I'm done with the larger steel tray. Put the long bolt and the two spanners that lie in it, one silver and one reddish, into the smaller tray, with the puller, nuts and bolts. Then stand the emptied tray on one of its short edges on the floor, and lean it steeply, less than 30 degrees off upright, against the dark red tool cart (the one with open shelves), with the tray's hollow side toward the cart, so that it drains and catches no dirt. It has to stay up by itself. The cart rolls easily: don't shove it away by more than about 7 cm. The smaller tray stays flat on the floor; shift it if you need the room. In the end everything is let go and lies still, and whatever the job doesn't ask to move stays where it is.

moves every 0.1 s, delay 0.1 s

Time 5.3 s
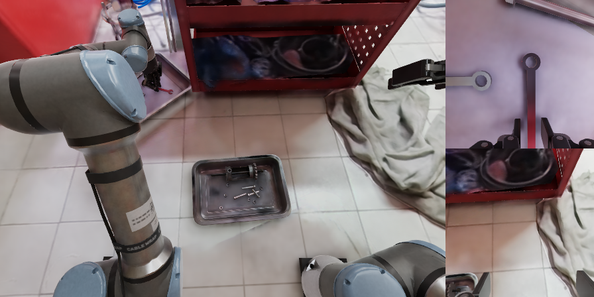C564 R598584329502588548600499496087 L433689421500600500532500595025

L500500500500500500476
hold
L500488500500500500486
L500476500500500500492
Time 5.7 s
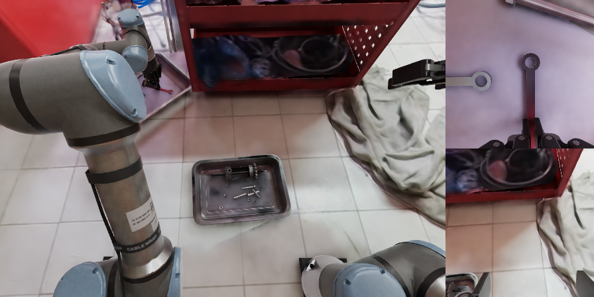C564 R598584329502588548600499496087 L433689421500600500532500595008

L501451497500501500492
L501427496500501500492
L508423474500506500492
L514426452500510500492
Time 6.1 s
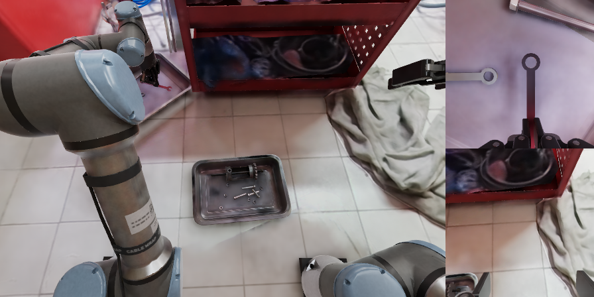C564 R598584329502588548600499496087 L433680420500600499532500595008

L523445428500515500492
L531464410500519500492
L540479401501522500492
L547489398501523500492
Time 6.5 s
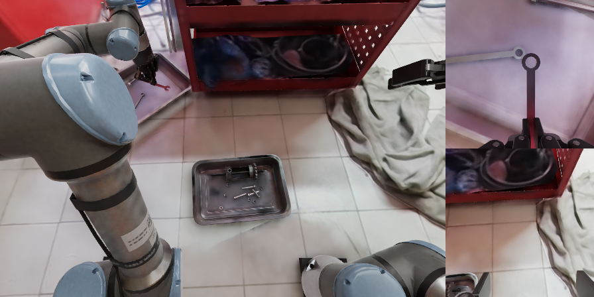C564 R598584329502588548600499496087 L437666405500600499542501591008

L556494400501524500492
L563496402501525500492
L572497408501525500492
L578498412501525500492
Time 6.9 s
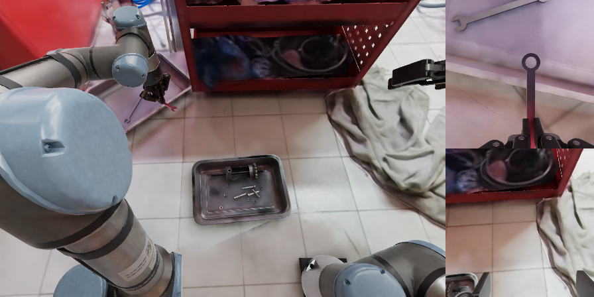C564 R598584329502588548600499496087 L449665381500600499560500580008

L584498419500525500492
L589498424500524500492
L593498428500524500492
L595498431501524500492
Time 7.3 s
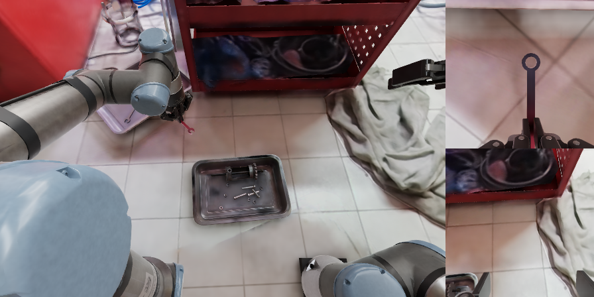C564 R598584329502588548600499496087 L469665361500600499575500566008

L596498432501524500492
L597498433501524500492
L597498433501523500492
L597498434500523500492
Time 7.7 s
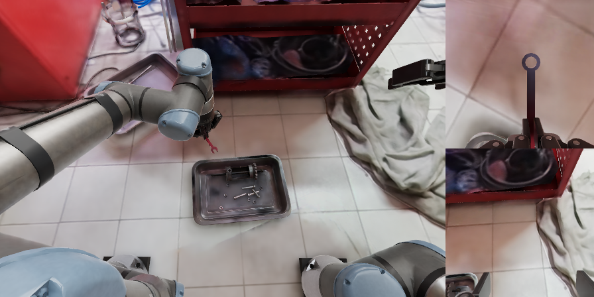C564 R598584329502588548600499496087 L492665344500600499587500550008

L597498434500523500492
L597498434500523500492
L598499434500524500492
L598499433500524500492
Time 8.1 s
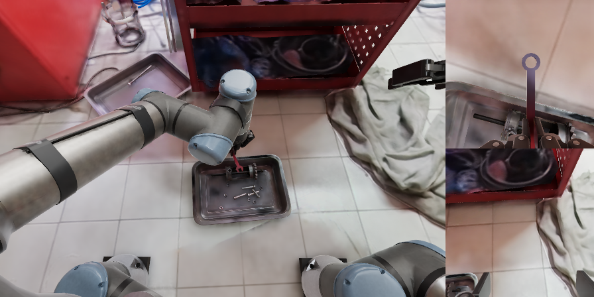C564 R598584329502588548600499496087 L515664328500600499595500532008

L590505439500522500492
L581512444500519500492
L561520458500514500492
L544527470501510500492
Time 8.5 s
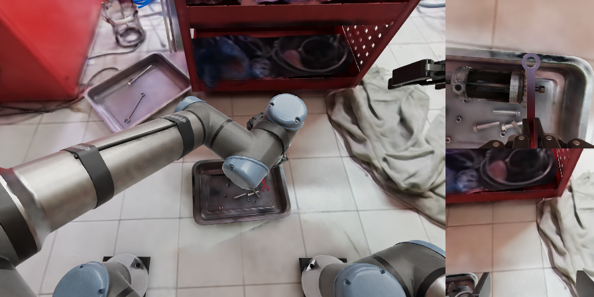C564 R598584329502588548600499496087 L537666313500600499599500514008

L528526481501506500492
L517524489501504500492
L509518494
L505514496
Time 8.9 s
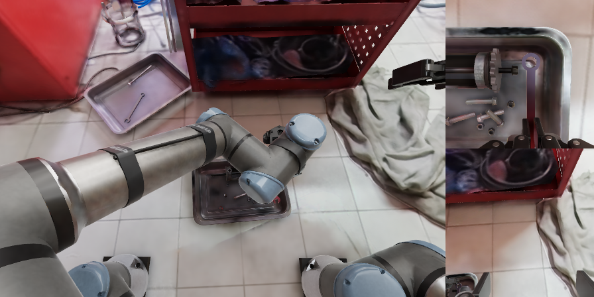C564 R598584329502588548600499496087 L545672307500600500600500508008

L502509498
L501505499
L501503499
hold
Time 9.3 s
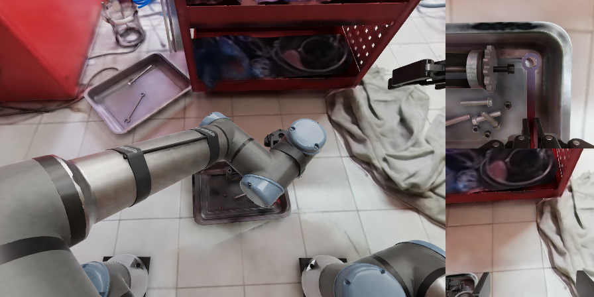C564 R598584329502588548600499496087 L545674307500600500600500507008

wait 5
L500511501
L500522502
L500531503
L500537503
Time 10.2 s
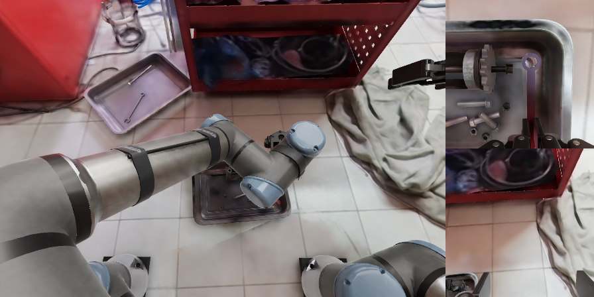C564 R598584329502588548600499496087 L546677307500600500600500507008

L499533502
L499528502
L499521501
L499515501
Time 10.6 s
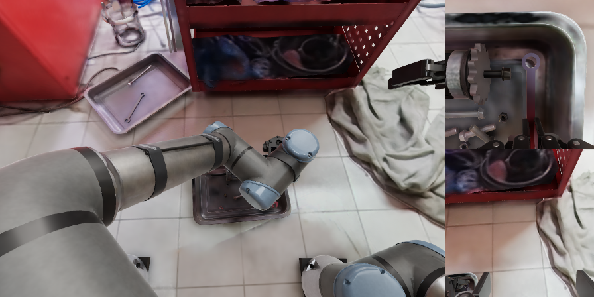C564 R598584329502588548600499496087 L546685307500600500600500507008

L499510501
L500506501
L500503501
hold
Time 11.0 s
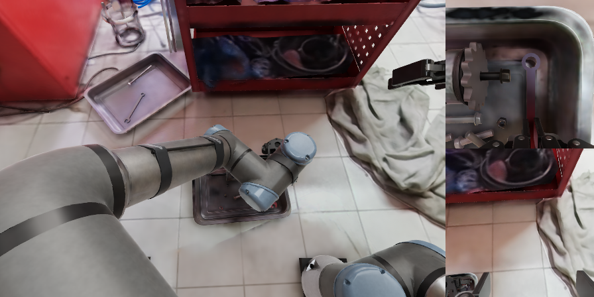C564 R598584329502588548600499496087 L546688307500600500600500507008

hold
hold
hold
L500500501500500500514
L500500501500500500512
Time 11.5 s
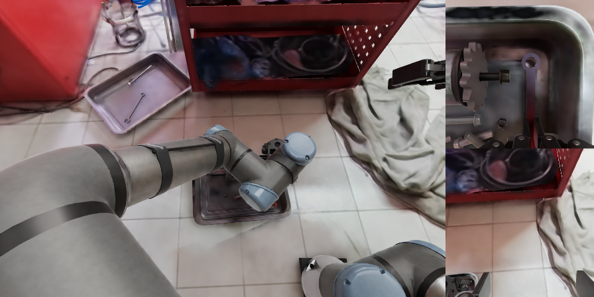C564 R598584329502588548600499496087 L546688307500600500600500507008

L500488500500500500512
L500477500500500500512
L497453501500500500508
L496431503
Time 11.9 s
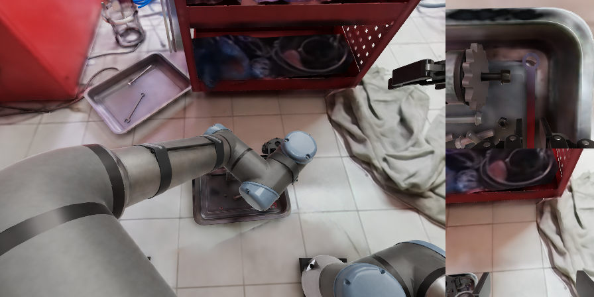C564 R598584329502588548600499496087 L546686307499600500600501507021

L475428514500502499500
L456431525500503499500
L434450537500505499500
L419468546500506500500
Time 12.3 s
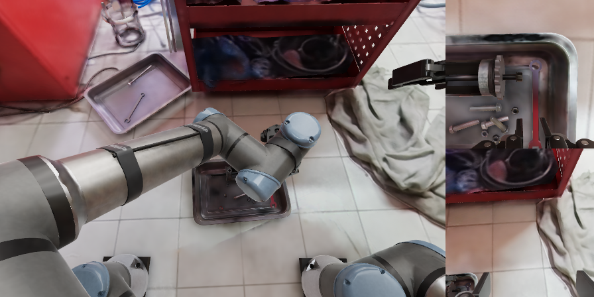C564 R598584329502588548600499496087 L541670311500600500600500506020

L409483550500507500500
L404492553500508500500
L402496554500508500500
L401498555500508500500
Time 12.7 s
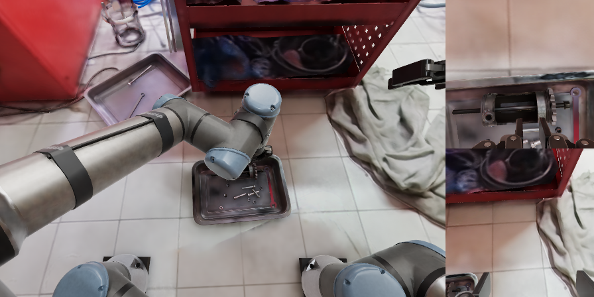C564 R598584329502588548600499496087 L521665323500600500600500500020

L400499555500508500500
L400499555500508500500
L400499555500508500500
L400499555500508500500
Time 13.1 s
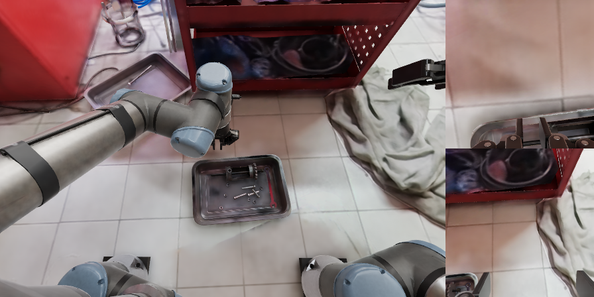C564 R598584329502588548600499496087 L497664337500600500600500493020

L400499556500508500500
L399499556500509500500
L399500556500509500500
L399500556500508500500
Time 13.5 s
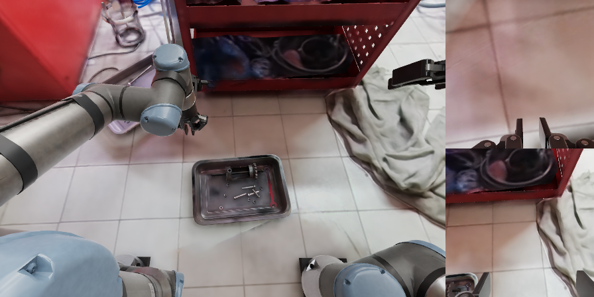C564 R598584329502588548600499496087 L473664352500600500599500487020

L399500556500508500500
L400500556500508500500
L400501556500508500500
L400501556500508500500
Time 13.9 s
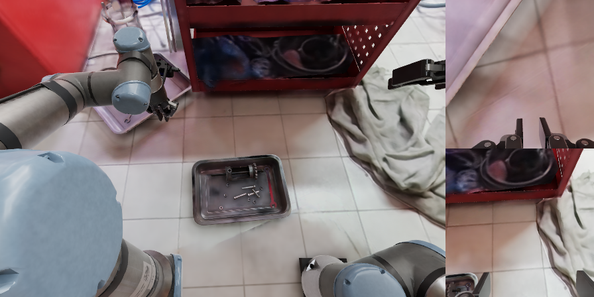C564 R598584329502588548600499496087 L449664366500600500598500480020

L400501556500508500500
L401502556500508500500
L412512549500507500500
L424523542500506500500
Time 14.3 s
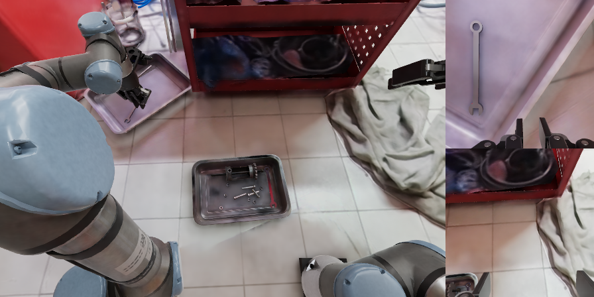C564 R598584329502588548600499496087 L426665380500600500596500473020

L445530530500505500500
L463534520500503500500
L479531511
L489526506
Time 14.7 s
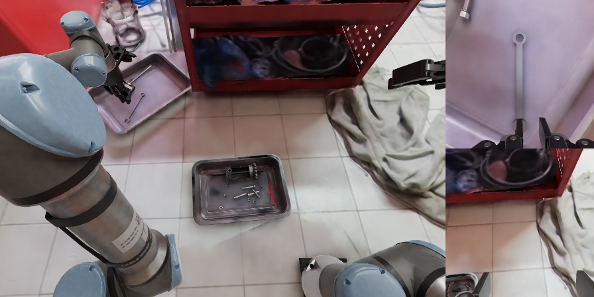C564 R598584329502588548600499496087 L411671389500600500595500469020

L495519503
L498514501
L499510500
L500506499
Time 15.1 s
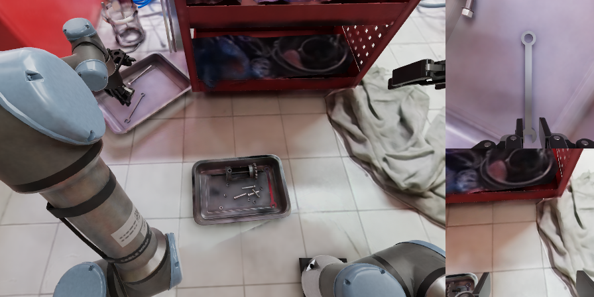C564 R598584329502588548600499496087 L409676390500600500595500469020

L500504499
L501502499
hold
hold
